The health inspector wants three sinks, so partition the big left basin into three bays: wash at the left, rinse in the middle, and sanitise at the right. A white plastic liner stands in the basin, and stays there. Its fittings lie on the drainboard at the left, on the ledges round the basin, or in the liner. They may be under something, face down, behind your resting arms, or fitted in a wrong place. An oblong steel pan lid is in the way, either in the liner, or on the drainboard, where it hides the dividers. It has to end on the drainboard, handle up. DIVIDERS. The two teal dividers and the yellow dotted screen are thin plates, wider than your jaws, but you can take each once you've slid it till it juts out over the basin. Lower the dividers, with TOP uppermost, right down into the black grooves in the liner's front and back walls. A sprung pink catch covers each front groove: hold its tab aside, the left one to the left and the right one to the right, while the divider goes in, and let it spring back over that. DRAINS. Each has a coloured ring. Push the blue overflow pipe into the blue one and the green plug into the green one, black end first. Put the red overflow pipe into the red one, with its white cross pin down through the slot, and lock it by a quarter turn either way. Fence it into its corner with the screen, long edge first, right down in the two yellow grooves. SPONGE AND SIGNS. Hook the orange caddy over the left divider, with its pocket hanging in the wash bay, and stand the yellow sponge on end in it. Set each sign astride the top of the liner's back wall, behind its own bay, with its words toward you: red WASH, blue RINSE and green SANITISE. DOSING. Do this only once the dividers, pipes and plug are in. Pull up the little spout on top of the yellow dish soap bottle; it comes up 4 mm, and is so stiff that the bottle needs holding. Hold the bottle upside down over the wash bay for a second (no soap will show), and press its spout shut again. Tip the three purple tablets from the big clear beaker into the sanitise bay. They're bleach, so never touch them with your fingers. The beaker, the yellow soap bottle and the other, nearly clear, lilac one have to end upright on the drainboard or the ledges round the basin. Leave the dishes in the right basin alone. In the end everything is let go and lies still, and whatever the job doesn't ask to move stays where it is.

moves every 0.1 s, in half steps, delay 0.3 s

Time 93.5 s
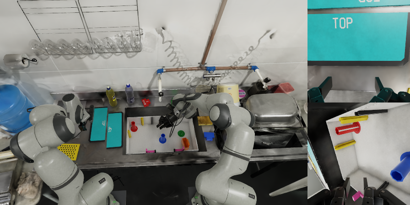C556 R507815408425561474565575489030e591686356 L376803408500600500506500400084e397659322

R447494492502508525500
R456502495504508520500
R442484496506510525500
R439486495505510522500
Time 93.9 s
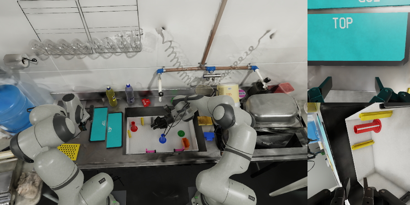C556 R496813407414546478549586488030e596692358 L376803408500600500506500400084e397659322

R446500490506510519500
R441490495509512522500
R442488496509514520500
R442496492508514518500
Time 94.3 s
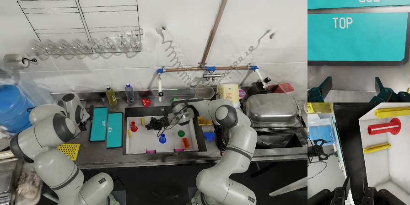C556 R484811406406531486532594489030e600703360 L376803408500600500506500400084e397659322

R441488495509514520500
R442490496508514518500
R468500496504508509500
R475498498503506507500
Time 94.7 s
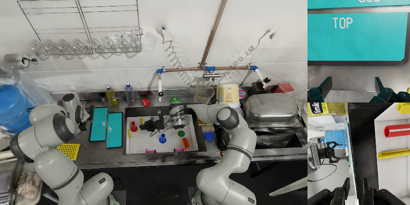C556 R472808405402518495518598493030e602712361 L376803408500600500506500400084e397659322

R474492500506506508500
R467496494504506509500
R476504495502504506500
R482498499502504506500
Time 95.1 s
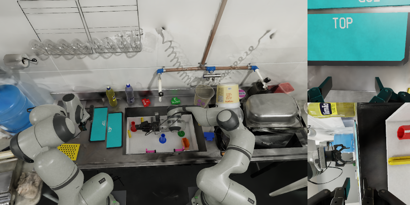C556 R465806405400509502509600496030e603720361 L376803408500600500506500400084e397659322

R482498499502504504500e481496506
R482502494502504504500e477496508
R482502494502502504500
R483500496502502504500
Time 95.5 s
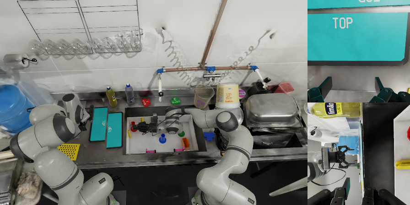C556 R460805405400503506503600498030e603725361 L376803408500600500506500400084e397659322

R490502498
R494502496e488494503
R498500496e489488505
R498502494
